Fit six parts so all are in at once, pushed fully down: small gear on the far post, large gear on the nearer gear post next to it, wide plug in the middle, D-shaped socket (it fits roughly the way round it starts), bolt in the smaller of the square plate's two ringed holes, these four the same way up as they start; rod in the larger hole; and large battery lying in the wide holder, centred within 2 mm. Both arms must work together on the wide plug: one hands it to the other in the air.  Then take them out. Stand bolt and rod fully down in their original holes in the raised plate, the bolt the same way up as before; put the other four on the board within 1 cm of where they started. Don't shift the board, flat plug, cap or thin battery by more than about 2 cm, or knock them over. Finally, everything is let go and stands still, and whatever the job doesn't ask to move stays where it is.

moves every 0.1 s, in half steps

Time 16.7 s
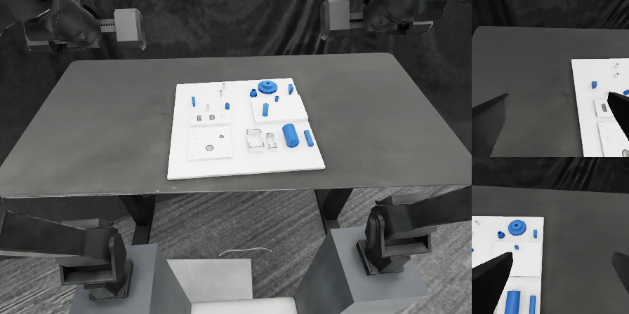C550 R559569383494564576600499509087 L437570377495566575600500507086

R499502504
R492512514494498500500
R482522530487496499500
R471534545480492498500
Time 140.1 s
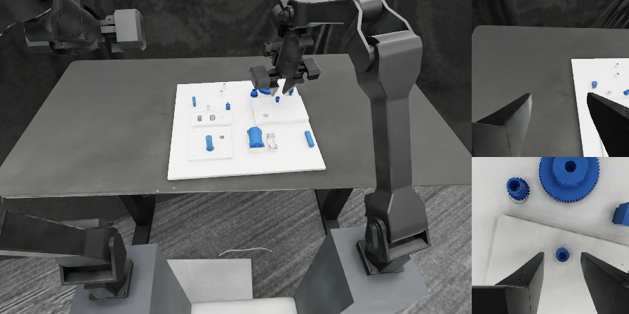C550 R530626409488597521595505532032 L437571377495566575600499507049

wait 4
R484498490500496500500
R437494465499484499500
R381486431500468497500
R345480393500456497500
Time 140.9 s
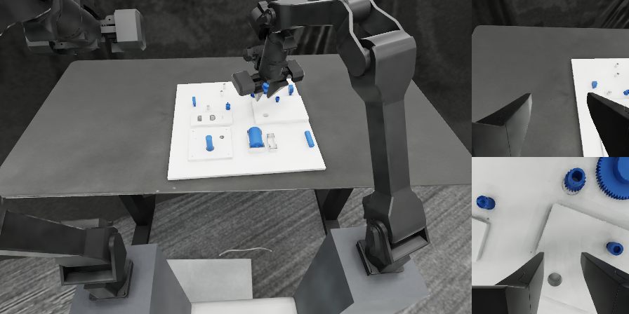C550 R514624399486597519589504546032 L437571377495566575600499507049

R335478365501450496500
R348478349501450496500
R375482350501454496500
R409486372500462497500
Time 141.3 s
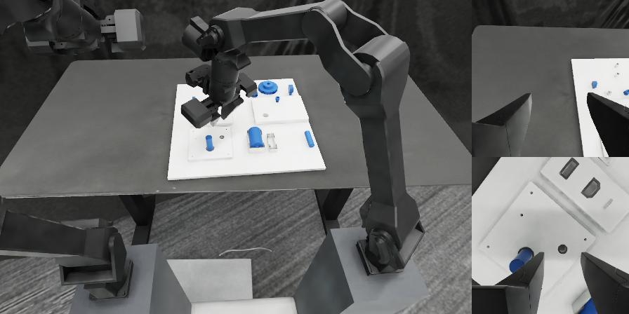C550 R486619370482597514569502573032 L437571377495566575600499507049

R450492419500476497500
R482496466499490499500
R498498496
hold
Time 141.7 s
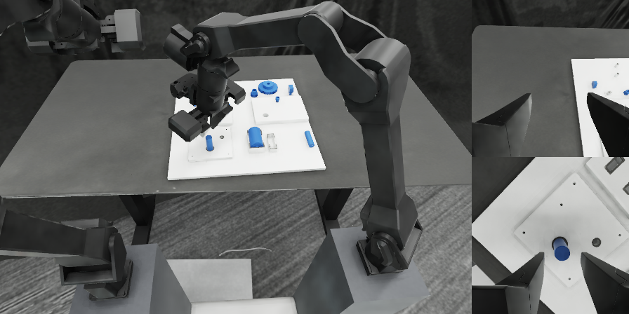C550 R482619363482598512563502577032 L437571377495566575600499507049

hold
hold
hold
R500510500
R499518499
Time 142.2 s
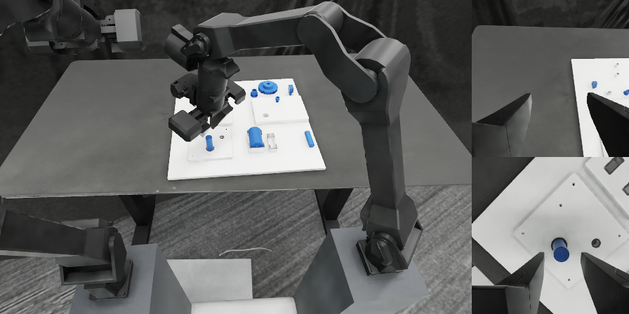C550 R482620364482598512563502577032 L437571377495566575600499507049

R500516497
R500514500
R500516500
R500516500
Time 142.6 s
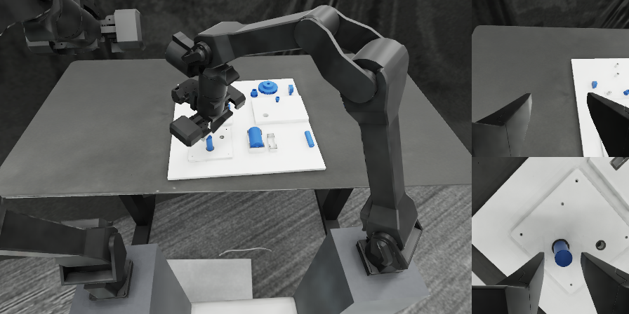C550 R482623363482598512563502577032 L437571377495566575600499507049

R500514500
R500514500
R500514500
R500510500
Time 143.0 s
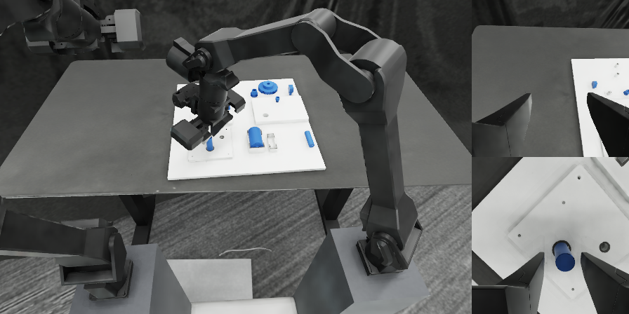C550 R482625363482598512563502578032 L437571377495566575600499507049

R500508500
R500506500
R500504500500500500477
R500502500500500500477
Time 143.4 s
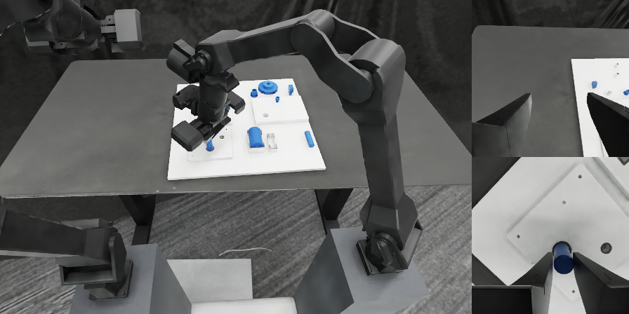C550 R482626363482598512563502578015 L437571377495566575600499507049

R500502500500500500491
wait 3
R501500499500500500504
hold
R500490500
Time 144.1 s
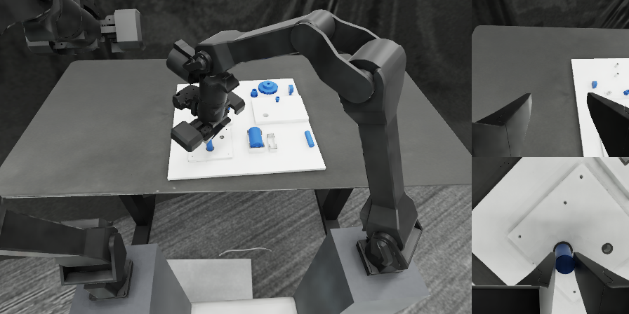C550 R482626363482598512563502578013 L437571377495566575600499507049

R501482499
R500476500
R500476500
R500484500
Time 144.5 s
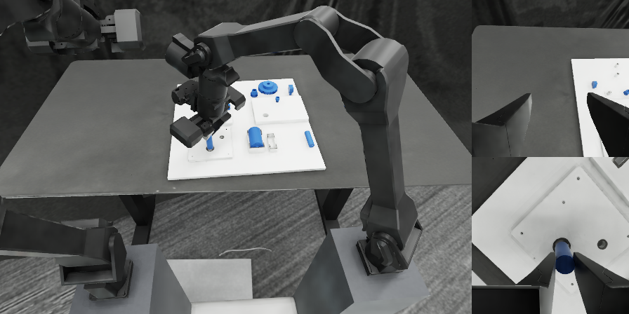C550 R482622363482598512563502578013 L437571377495566575600499507049

R499492501
R499496501
hold
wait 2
R515498517501506501500
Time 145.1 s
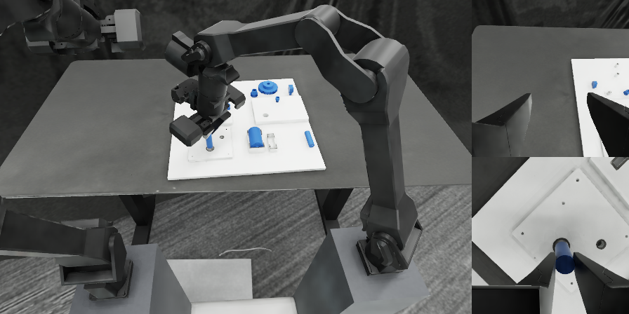C550 R482622364482598512563502577013 L437571377495566575600499507049

R552496558504520507500
R603492604507536513500
R646490622510546515500
R663488616513550515500
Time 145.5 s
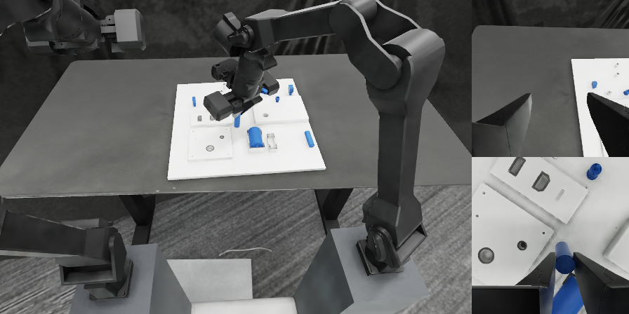C550 R504620383479595523581504558013 L437571377495566575600499507049

R649490587512544511500
R600492551510528507500
R540496519504512504500
R506498503
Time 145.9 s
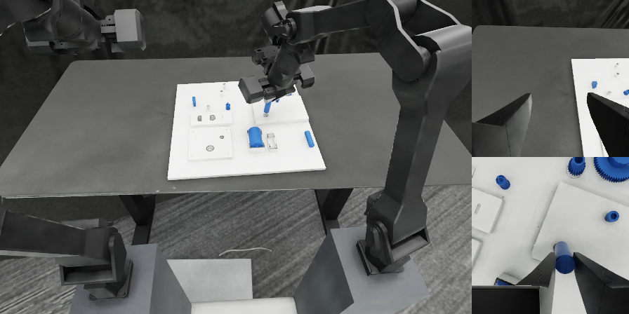C550 R521619392480593531590505544013 L437571377495566575600499507049

hold
hold
hold
R500506500
R500514500
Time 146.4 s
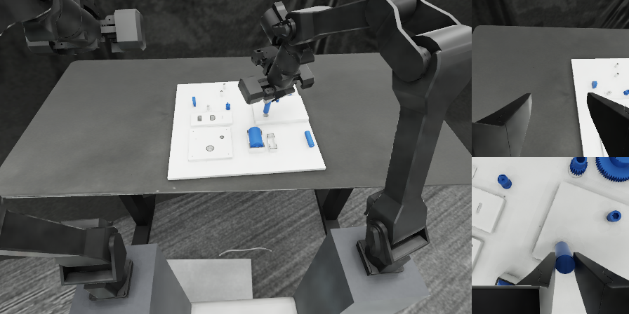C550 R521620392479593531590505544013 L437571377495566575600499507049

R499516499
R500512500
R500508500
R500508500
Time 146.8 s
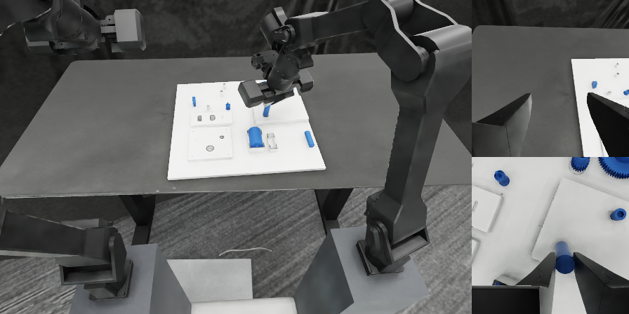C550 R521622392479593532590505544013 L437571377495566575600499507049

R500504497
R501504496
R501504496
R501502496
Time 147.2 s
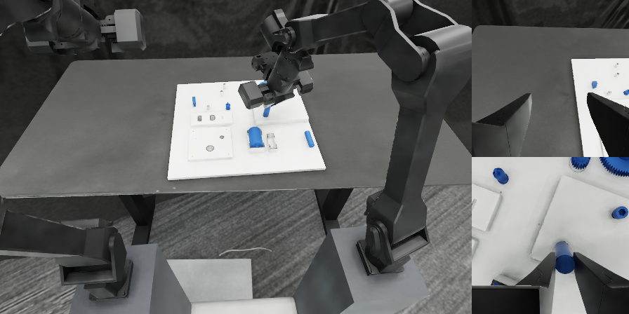C550 R521623392479592532590505544013 L437571377495566575600499507049

R500502500490500496500
R500502503483500492500
R499502504486500492500
R499504504487500493500
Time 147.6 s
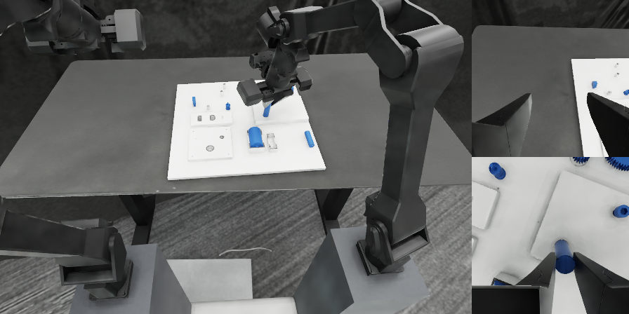C550 R521623392483595524590505544013 L437571377495566575600499507049

R496502504484500493500
R496500507486500495500
R497504506491500497500
R499508504
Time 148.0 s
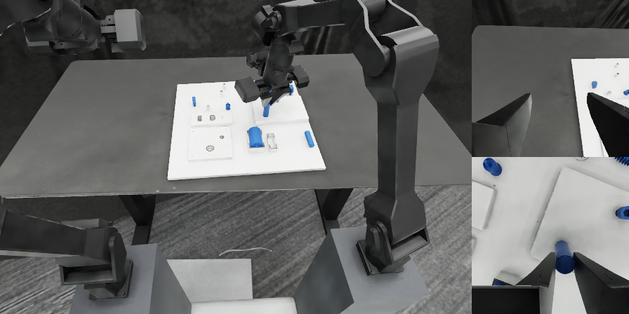C550 R520624393486598516590506543013 L437571377495566575600499507049

R499510501
R500510500
R500510500
R500508500
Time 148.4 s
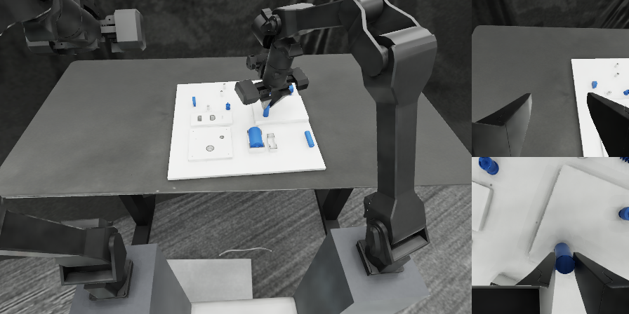C550 R520625393486598516590506543013 L437571377495566575600499507049

R500506500
hold
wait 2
R500500500500500500515
R500500500500500500515
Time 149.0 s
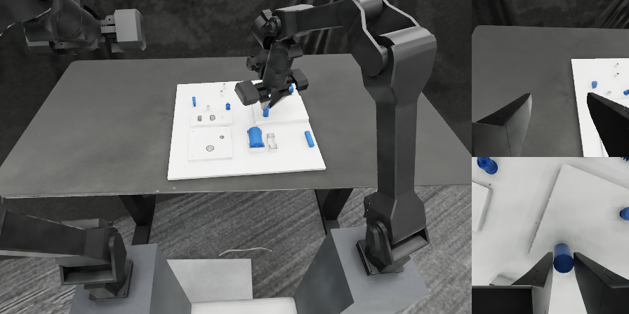C550 R520626393486598516590506543024 L437571377495566575600499507049

R500500500500500500510
hold
hold
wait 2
R500490500
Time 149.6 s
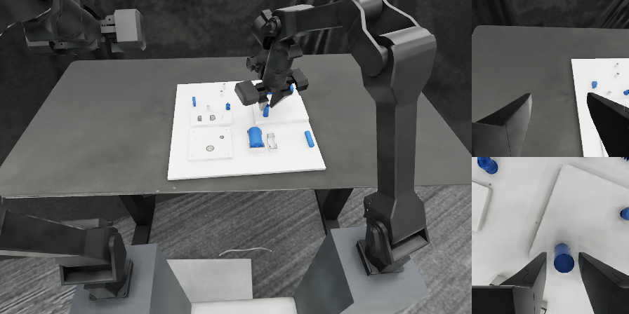C550 R520626393486598516590506543028 L437571377495566575600499507049

R500478500
R500470500
R500466500
R500468500
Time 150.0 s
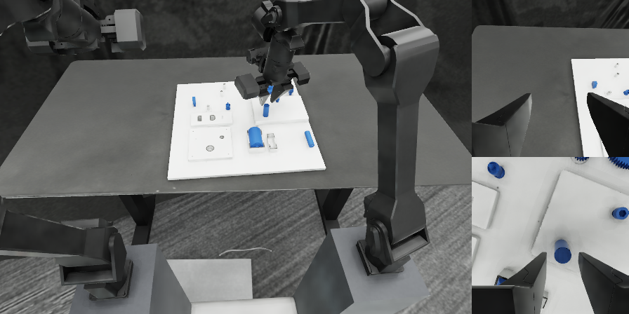C550 R520621393486598515590506543028 L437571377495566575600499507049

R500470500
R500470500501500499540
R500470500501500499540
R500480500500500500530
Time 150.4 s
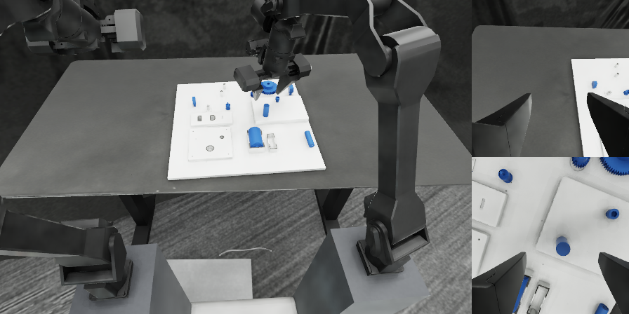C550 R520615393487598515590505544067 L437571377495566575600499507049

R500492500500500500508
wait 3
R500500497500496500500
R496504490500486497500
R490508482500474494500
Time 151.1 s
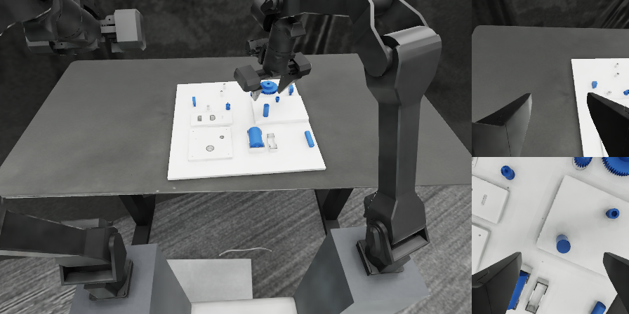C550 R520615392487598515589505546071 L437571377495566575600499507049

R484512474500460492500
R482516466500450489500
R482520458497444486500
R482522455497438486500
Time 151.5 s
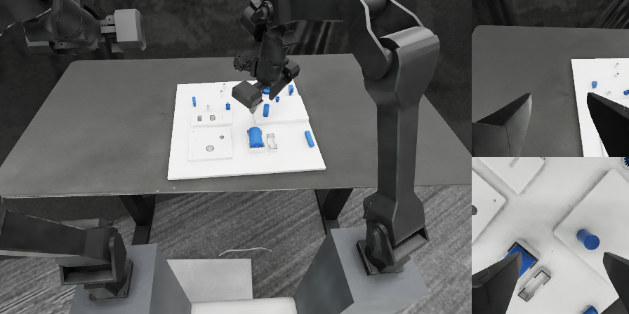C550 R516618385489599509565500576071 L437571377495566575600499507049

R482522452497434486500
R485522452497432486500
R486520454497434489500
R488518455497438489500
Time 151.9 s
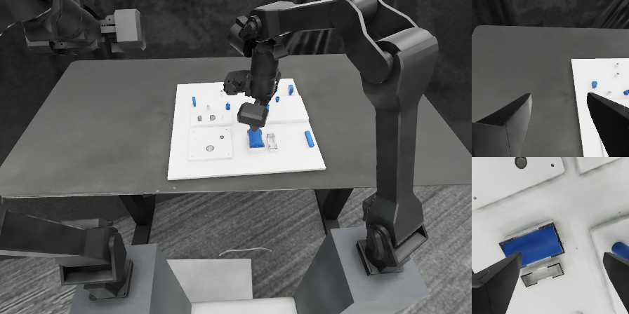C550 R513622377494600503529499596071 L437571377495566575600499507049

R492516459496444490500
R492512468496454493500
R495510476497466494500
R497504483498478496500
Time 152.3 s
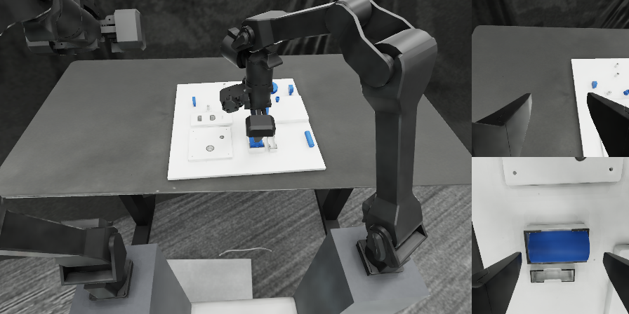C550 R512625370498600498496502600071 L437571377495566575600499507049

R500502492499492499500
hold
hold
hold
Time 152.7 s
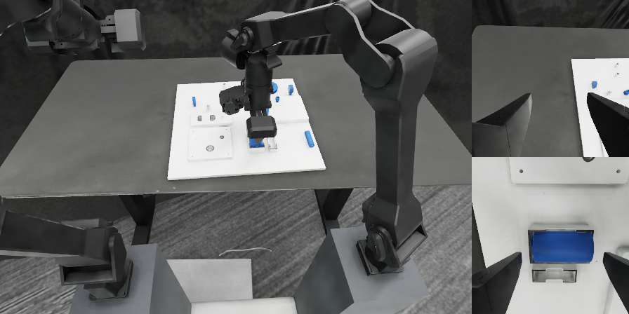C550 R512625369499600498493502600071 L437571377495566575600499507049

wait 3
R500508500
R501518501
R501520501
R501520501
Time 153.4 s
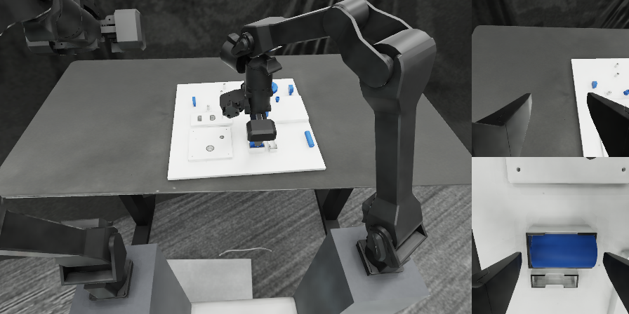C550 R512628370499600498493502600071 L437571377495566575600499507049

R500514500
R499508499
R500504500500500500476
R501502499500498500476
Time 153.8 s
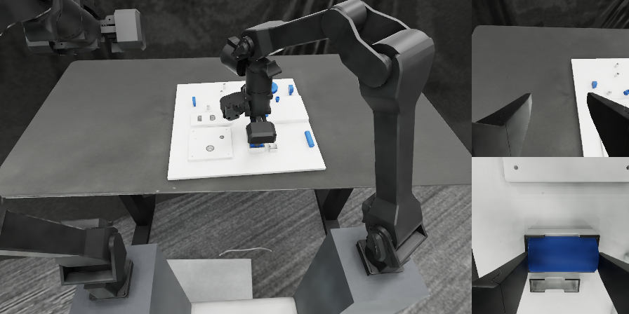C550 R512629370499600498493502600058 L437571377495566575600499507049

R500502500500498500490
R500502500500500500494
R500500500500500500494
R500500500500500500494
R500500500500500500504
hold
R500488500
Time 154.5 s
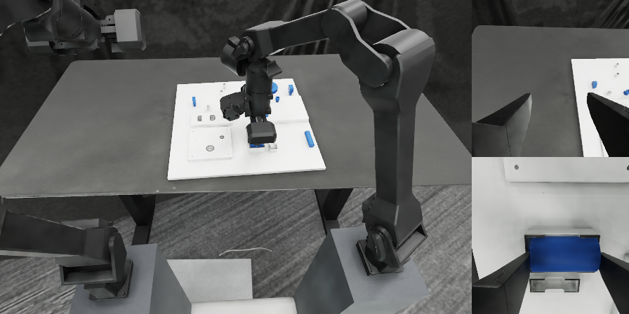C550 R512629370499600498492502600054 L437571377495566575600499507049

R500476500
R500470500
R500470500
R500472500
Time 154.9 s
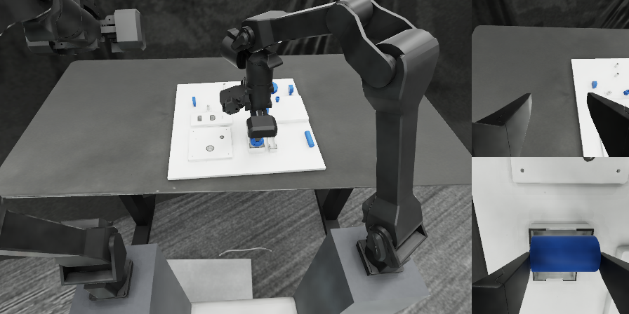C550 R512624369499600498492502600054 L437571377495566575600499507049

R500472500
R500482500
R500492500
hold
